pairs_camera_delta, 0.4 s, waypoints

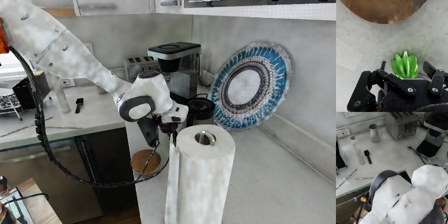R 37 145 736, 28 77 58, -39 -46 80, 88. Camera 514, -2 -86 -51

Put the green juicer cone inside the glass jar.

rotation rx=-0.1 ry=+0.0 rz=-0.1 grip=-40
